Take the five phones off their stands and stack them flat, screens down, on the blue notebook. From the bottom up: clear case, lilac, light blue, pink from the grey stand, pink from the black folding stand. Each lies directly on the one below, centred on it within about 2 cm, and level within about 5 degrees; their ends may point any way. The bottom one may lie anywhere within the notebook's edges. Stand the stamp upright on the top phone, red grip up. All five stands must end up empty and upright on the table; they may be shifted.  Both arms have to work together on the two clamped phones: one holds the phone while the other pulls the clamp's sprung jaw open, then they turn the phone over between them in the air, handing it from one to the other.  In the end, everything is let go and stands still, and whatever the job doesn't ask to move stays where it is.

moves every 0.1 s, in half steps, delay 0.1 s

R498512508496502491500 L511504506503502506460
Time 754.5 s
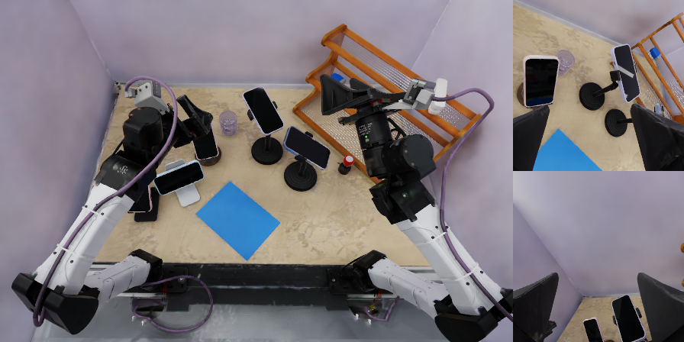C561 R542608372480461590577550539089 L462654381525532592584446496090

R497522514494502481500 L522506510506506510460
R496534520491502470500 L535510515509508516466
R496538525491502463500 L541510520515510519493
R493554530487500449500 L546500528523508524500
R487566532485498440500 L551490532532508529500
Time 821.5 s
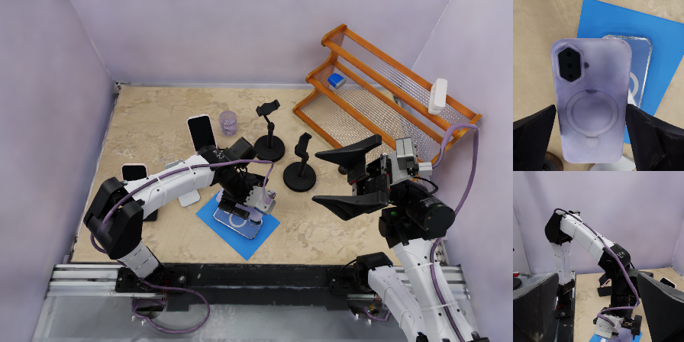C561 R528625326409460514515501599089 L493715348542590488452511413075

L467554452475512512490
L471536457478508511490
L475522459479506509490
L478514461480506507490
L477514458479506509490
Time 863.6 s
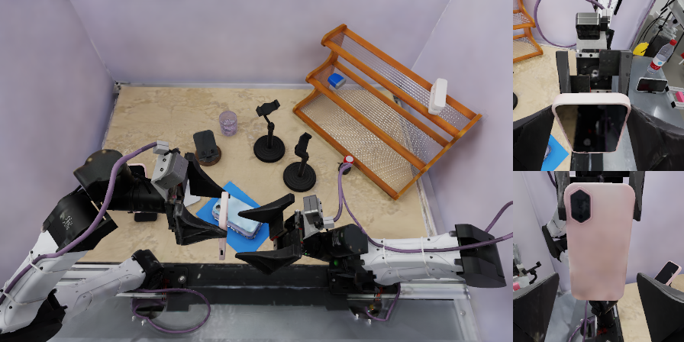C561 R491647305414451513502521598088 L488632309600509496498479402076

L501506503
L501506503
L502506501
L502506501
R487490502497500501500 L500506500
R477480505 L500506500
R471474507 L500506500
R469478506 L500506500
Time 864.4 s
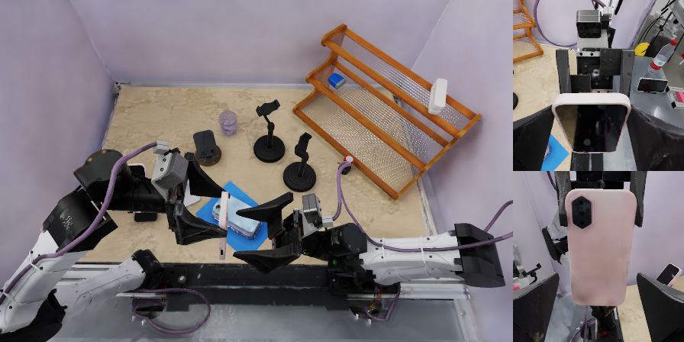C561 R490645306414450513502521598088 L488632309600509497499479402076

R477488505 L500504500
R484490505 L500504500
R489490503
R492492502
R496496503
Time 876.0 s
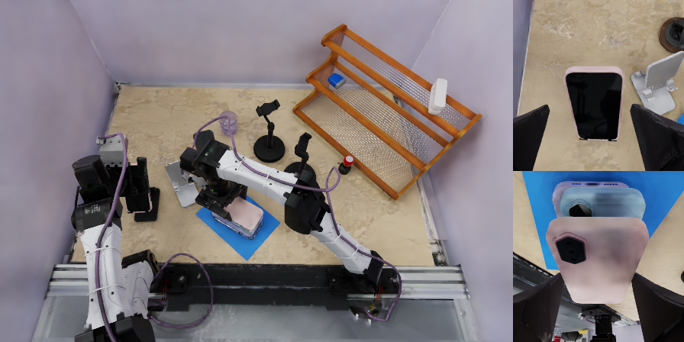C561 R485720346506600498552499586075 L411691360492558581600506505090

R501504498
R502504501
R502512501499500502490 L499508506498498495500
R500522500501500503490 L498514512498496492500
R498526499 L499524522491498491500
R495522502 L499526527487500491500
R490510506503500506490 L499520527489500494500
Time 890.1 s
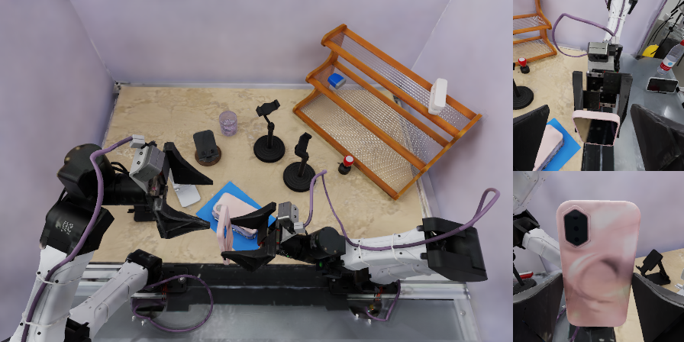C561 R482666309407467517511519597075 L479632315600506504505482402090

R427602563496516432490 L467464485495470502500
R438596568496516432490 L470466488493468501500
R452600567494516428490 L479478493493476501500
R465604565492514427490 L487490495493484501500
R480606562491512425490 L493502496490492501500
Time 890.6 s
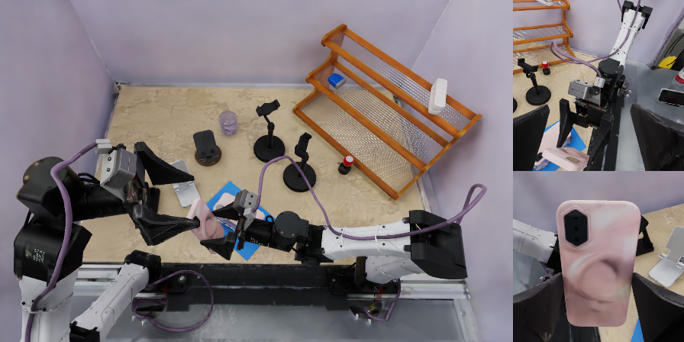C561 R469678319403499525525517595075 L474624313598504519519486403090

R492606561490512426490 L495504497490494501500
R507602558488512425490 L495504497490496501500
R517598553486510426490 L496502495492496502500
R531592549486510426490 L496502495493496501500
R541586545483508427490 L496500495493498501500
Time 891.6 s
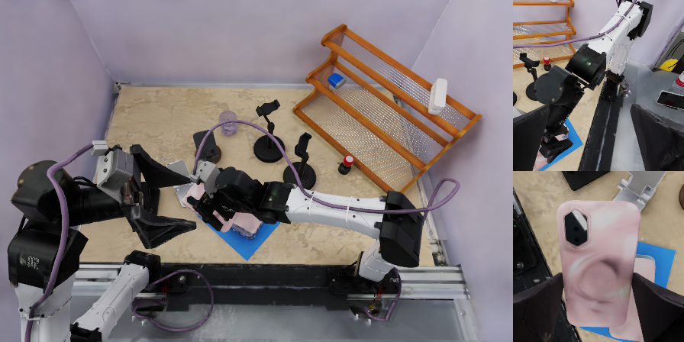C561 R469696339430564532546506589075 L473624312597506522523483404090

R596554516475506429490 L502502505
R590560510476506439490 L502502505
R581564506479504447490
R568578501484502459490
R556586498486500467490
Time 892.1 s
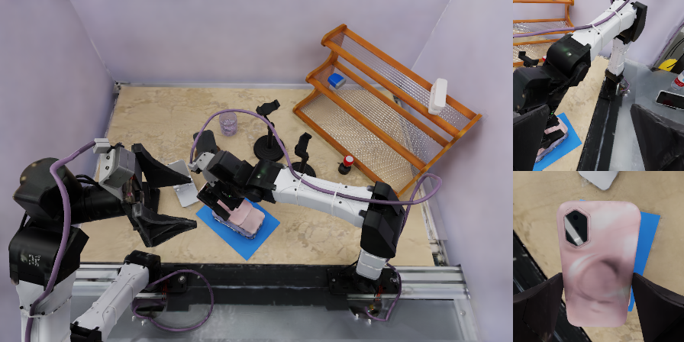C561 R478701344451583528552502586075 L473624313597506522523482404090

R547578494489500474490
R549576490489498474490
R542564489490498476490
R537552491491498479490
R533542493493498483490
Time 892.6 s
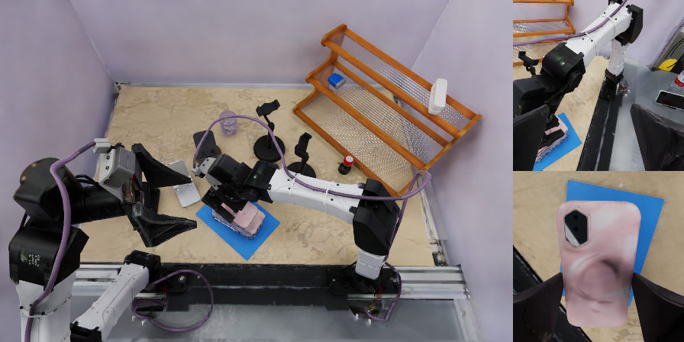C561 R481708345457587525552501585075 L473624313597506522523482404090

R533538493493498483490
R534538491493498483490
R536538492493498483490
R534536491492500485490
R527528492493500487490
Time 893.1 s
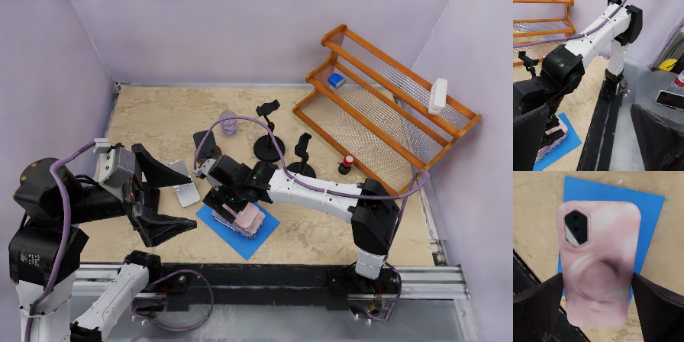C561 R482710345459588525552500585075 L473624313597506522523482404090

R518516492494500490490
R508504493497498494490
R503498495
R499496497
R496492500
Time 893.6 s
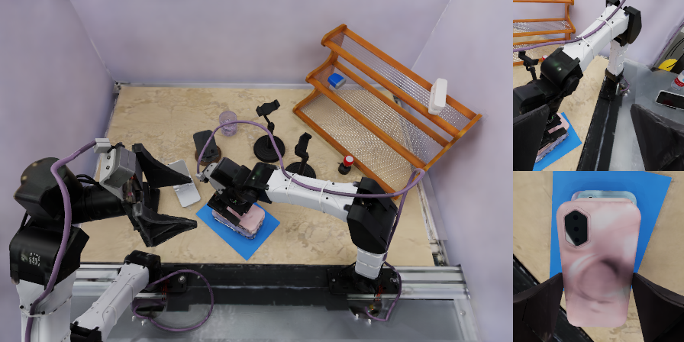C561 R486714344464591522552499586075 L473624313597506522523481404090

R493492501
R493492501
R492492502
R492492502
R494492503
R495492502
R495494502
R497496501
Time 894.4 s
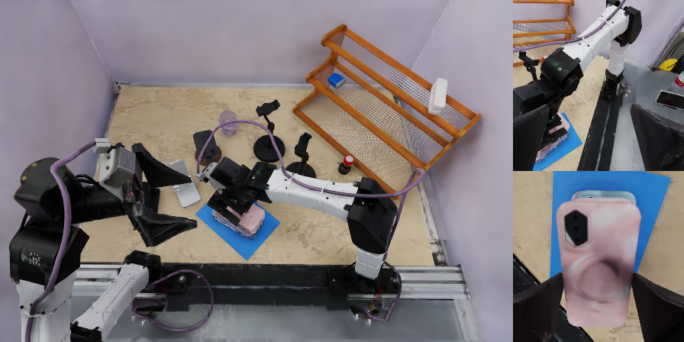C561 R486713344464591522552499586075 L473624313597506522523482404090

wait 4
R500512500
R500522500
R500526500
R500532500
R504540497
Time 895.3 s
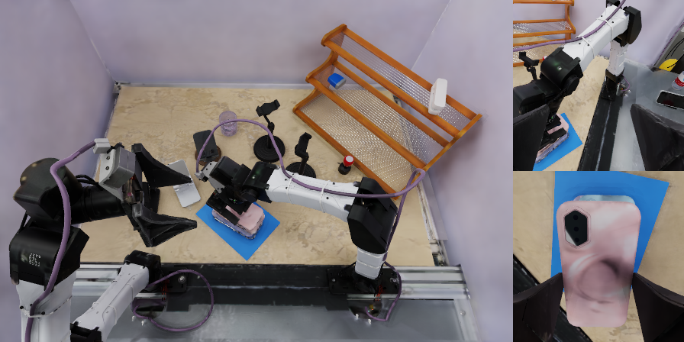C561 R485713344463590523552500586075 L473624313597506522523482404090

R507546495
R507542495
R506540497
R505538498
R506536497
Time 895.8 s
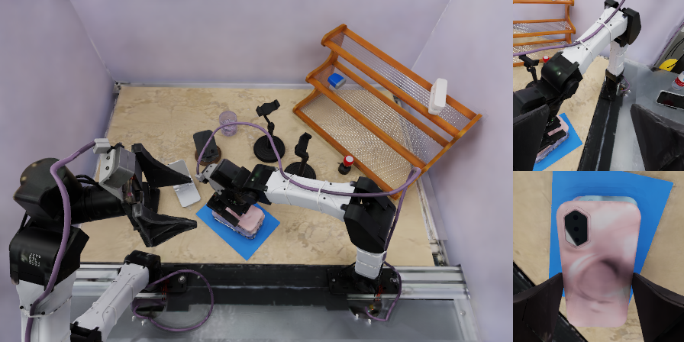C561 R484716344463590523552500586075 L473624313597506522523482404090

R507536495
R507532495
R508528498
R508526498
R509526496
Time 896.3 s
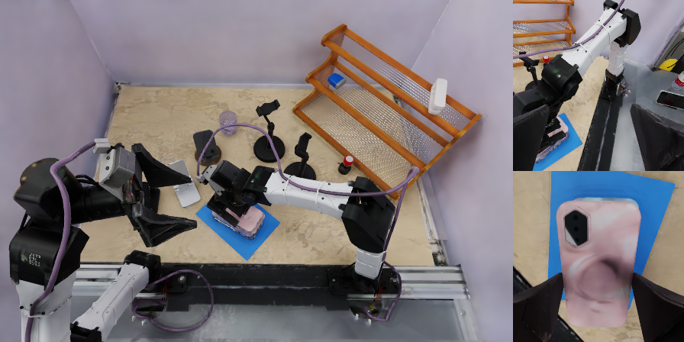C561 R484717345462590523552500586075 L473624313597506522523482404090

R510526494
R510526494
R510524494
R504514497
hold
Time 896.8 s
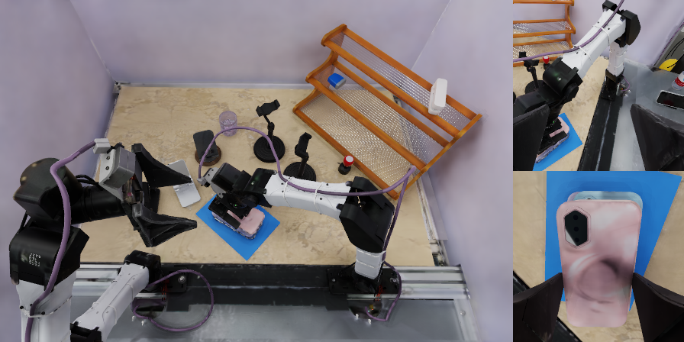C561 R485720344464591522552499586075 L473624313597506522523482404090

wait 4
R502502501
R502506501
R502506501
R501506498
R501506498
R501506498
R500506500
R502506501
R500506500
R501506498
R501502498500500500514
R500500500500500500514
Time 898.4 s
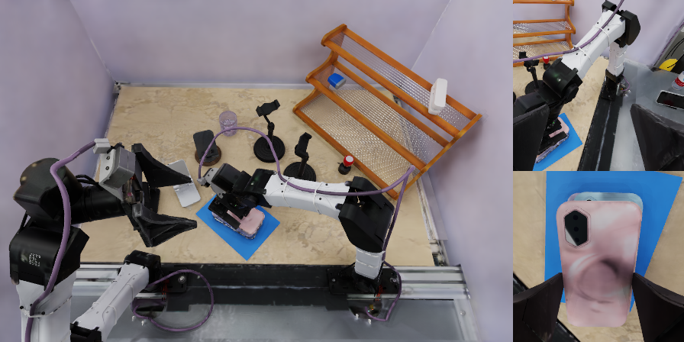C561 R485721344464590523552499586075 L473624313597506522523482404090

R502468496504500509513
R504436493508500515500
R525410496511504517500
R540382501514508524500
R574374511519516524500
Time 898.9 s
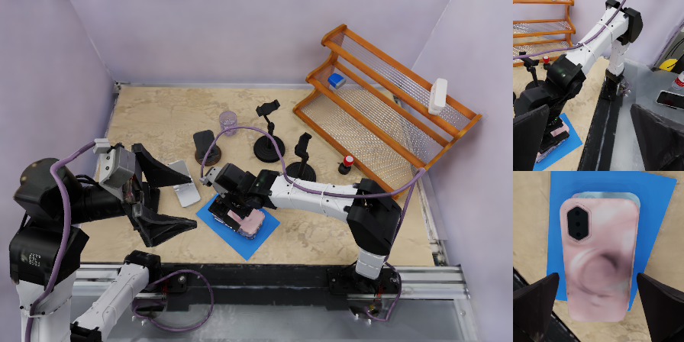C561 R486716344458587525552500586088 L473624313597506522523482404090

R606384514519522519500
R639416521517532511500
R655442525515538506500
R666480517510542499500
R670508510505544496500
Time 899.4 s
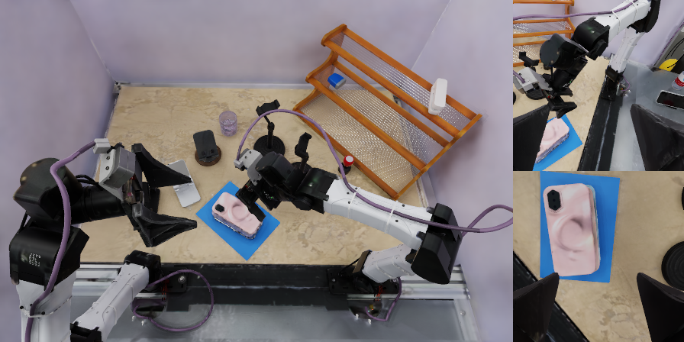C561 R505697347450576542562498578088 L473624313597506522523482404090

R668530510504548493500
R663540509503550495500
R655548516505554496500
R648550521506556497500
R633546536510558499500
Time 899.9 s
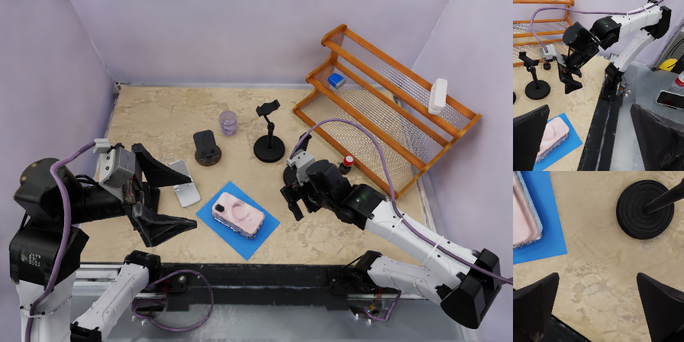C561 R535703349465574557582495557088 L473624313597506522523482404090

R620538547515558501500
R607522567521558503500
R599510581526556503500
R593492596530554503500
R592478607535552503500
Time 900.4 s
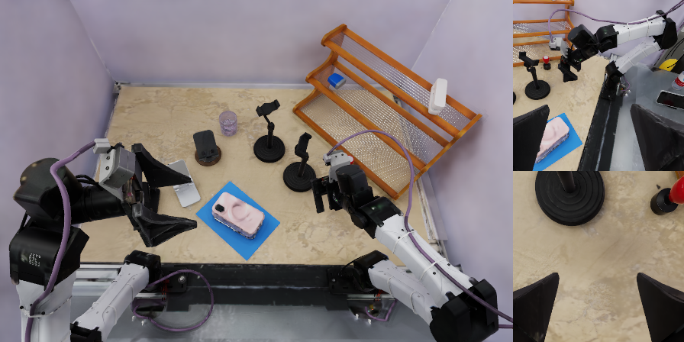C561 R558712358488569571597492525088 L473624313597506522523482404090

R583482607530546500500
R576486603528538499500
R559494589522528498500
R548496579518520496500
R536494559514514496500
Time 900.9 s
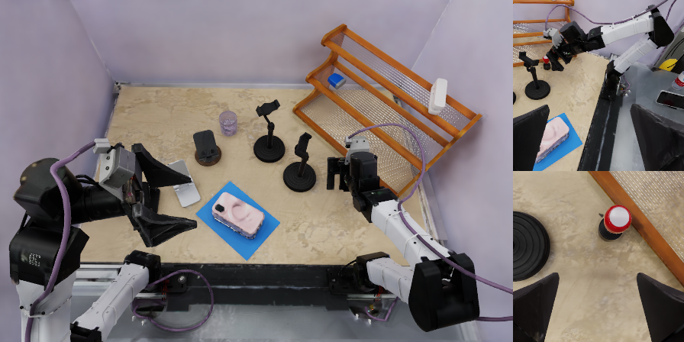C561 R572714374507562579600491499088 L473624313597506522523482404090

R529494543511510497500
R521488528508508498500
R515482519508506498500
R508482514505504498500
R508484511504504497500
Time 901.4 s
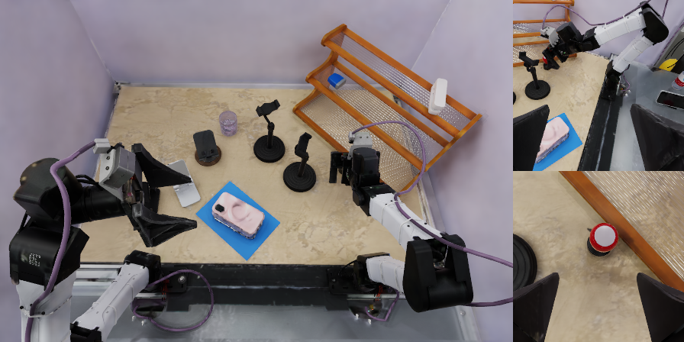C561 R575716380511559580599490494088 L473624313597506522523482404090

R509486509
R509486509
R509486509
R507486508
R505486507
R503488506
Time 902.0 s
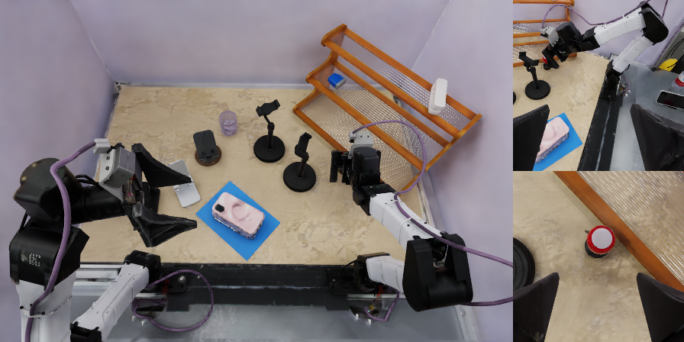C561 R576715380512558580599489493088 L473624313597506522523482404090

R501494503
hold
R499504497
R500506496
R500504496
R500504496
R499504497
R499504497
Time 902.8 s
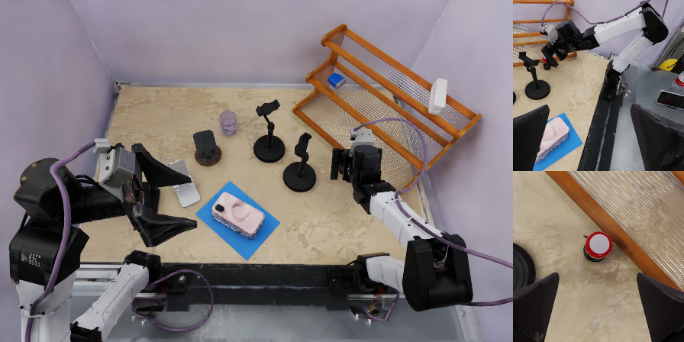C561 R577714381513557581599489492088 L473624313597506522523482404090

R499502497
hold
R501508519502498501474
R501514535504498502474
R502514542506498501480
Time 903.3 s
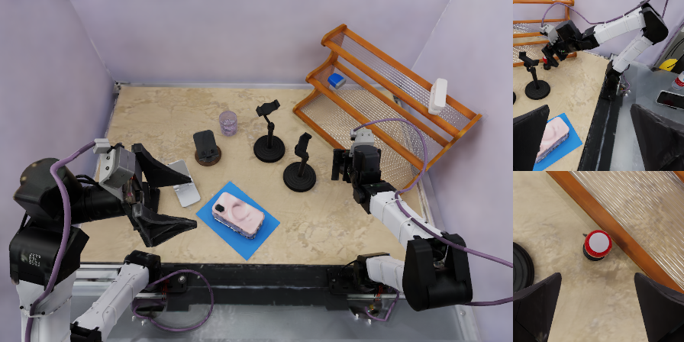C561 R577715381514559580599488492073 L473624313597506522523482404090

R497506546510496503500
R495494547514496503500
R493490546514496503500
R493490542511496504500
R493490535511496504500
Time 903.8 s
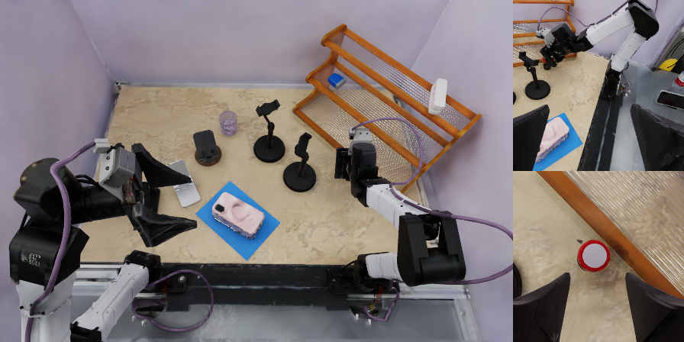C561 R579721386515560579599487491062 L473624313597506522523482404090

R493490533510496503500
R494494531509496505500
R492494527507496504500
R493494526507496504500
R492492523507496504500
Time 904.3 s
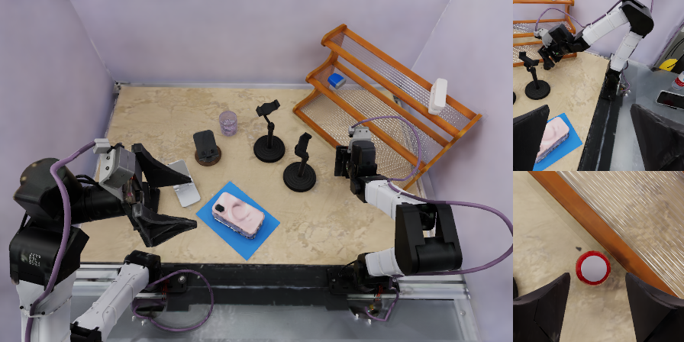C561 R580722388515560578599487491062 L473624313597506522523482404090

R490490522510496503500
R492488519508496502500
R490488518510496503500
R491488516507496504500
R490488515507496504500
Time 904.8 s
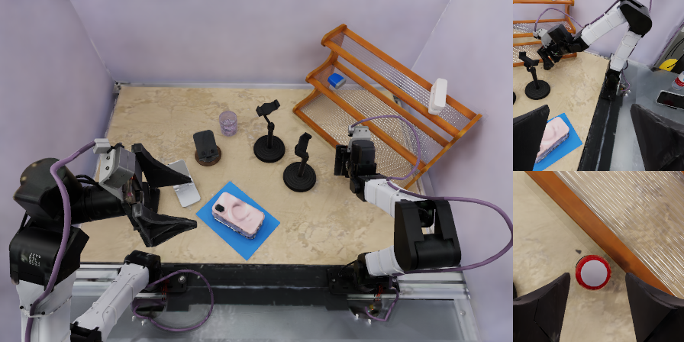C561 R580723390515560579599487491062 L473624313597506522523482404090

R492490511505496503500
R495492509
R496494507
R498498504
hold
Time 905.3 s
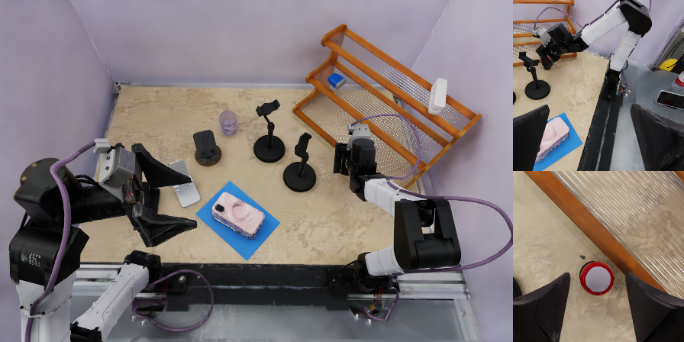C561 R578721391513558581599489492062 L473624313597506522523482404090

hold
hold
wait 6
R501502498500500500460
R501502498500500500460
R501502498500500500470
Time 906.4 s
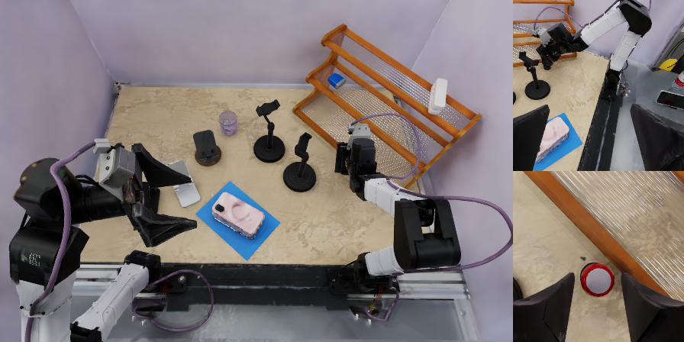C561 R578721392513557581599489492043 L473624313597506522523482404090

R501502498500500500489
R501502498500500500488
R501502498500500500488
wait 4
R498478492
R494452485
R475438466497494501490
R452426454497488501490
R430438423493480501490
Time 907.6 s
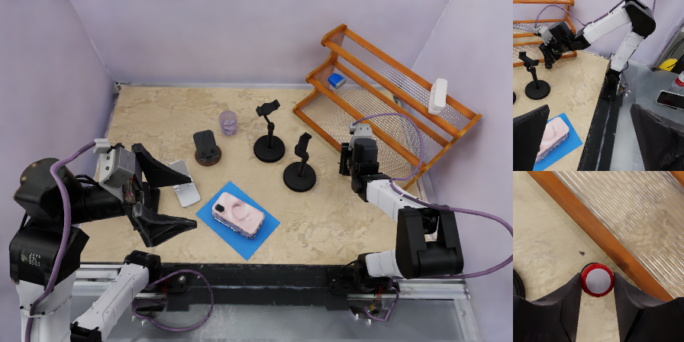C561 R578717389512558581599489493034 L473624313597506522523482404090

R417460393482474499490
R417478373479470497490
R423492365477470496490
R421500373480468496490
R420506379481466494490
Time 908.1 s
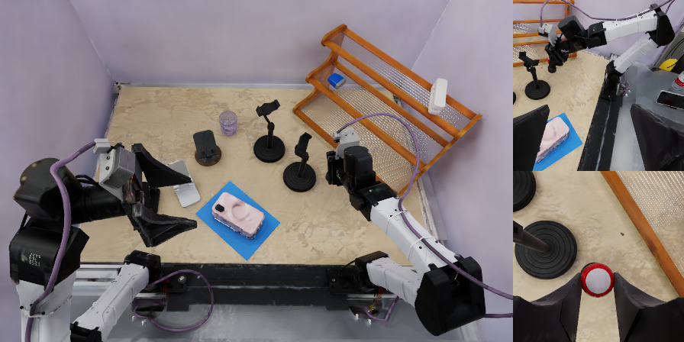C561 R560704373492557582598490517034 L473624313597506522523482404090

R410500401483464493490
R402488421488466493490
R394472449494468494490
R383446473503472499490
R377440488505476503490
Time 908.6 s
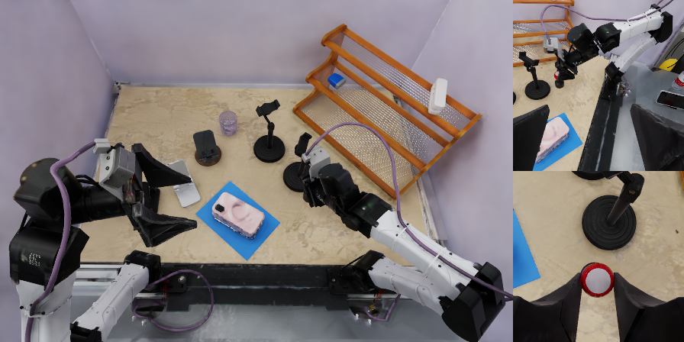C561 R538701357469562572588489547034 L473624313597506522523482404090

R373446490505480503490
R372452487504482505490
R366450486507484508490
R365452481508484511490
R361456475509484512490
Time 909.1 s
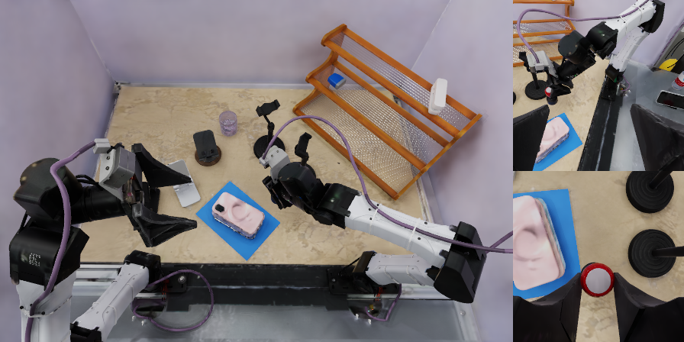C561 R512696353456563564576488564034 L473624313597506522523482404090

R375468471508486514490
R387476470508490514490
R417494477507496513490
R435506485505500512490
R457508490504502509490
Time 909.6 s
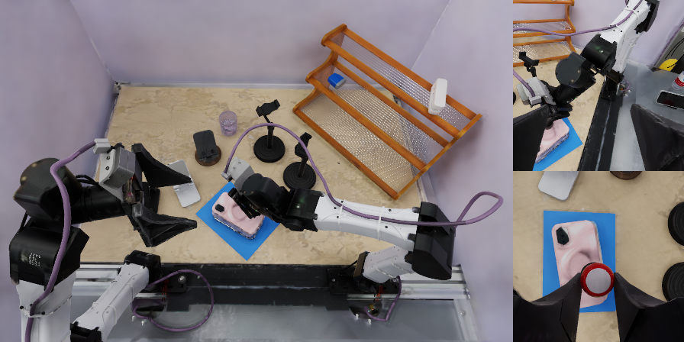C561 R490697346446561558566488574034 L473624313597506522523482404090

R472506494504504509490
R484502496503504506490
R493498496502506505490
R501502498501506503490
R504504497500506500490
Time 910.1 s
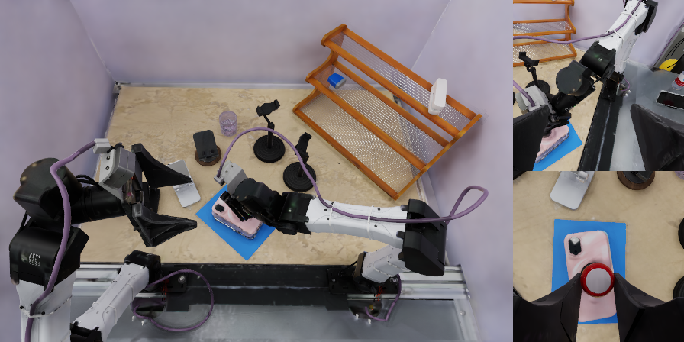C561 R485698346443558558565489575034 L473624313597506522523482404090

R504506497500506500490
R504506497500506500490
R504506497
R504506497
R503504499
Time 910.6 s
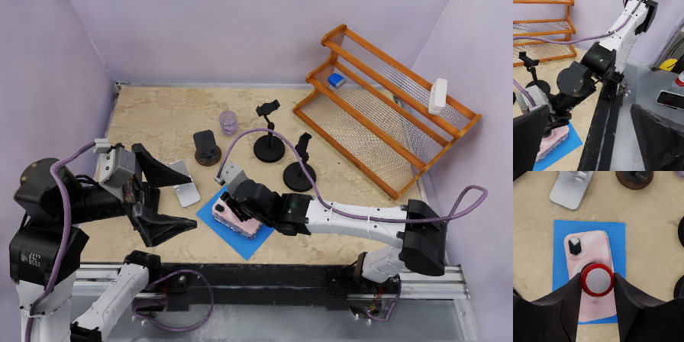C561 R485698345444558559566489574034 L473624313597506522523482404090

hold
hold
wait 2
R499510497
R497520496
R497526496
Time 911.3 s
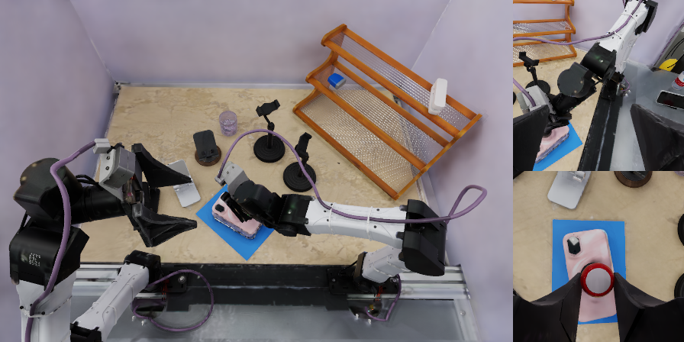C561 R486699345444558560567489573034 L473624313597506522523482404090

R497520496
R497512501
R497506501
R496508503
R497512501
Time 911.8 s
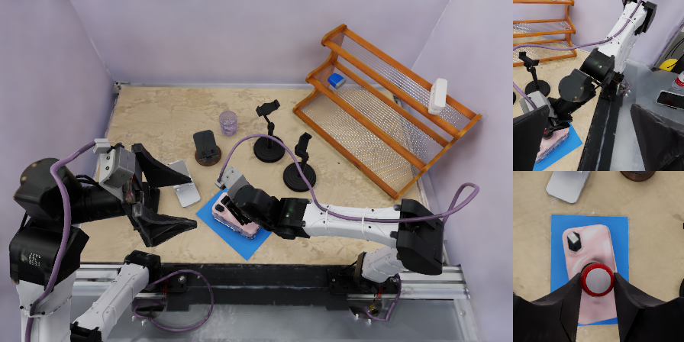C561 R486703345445558559567489573034 L473624313597506522523482404090

R497514501
R497508501
R497504501
R500504500
R500504500
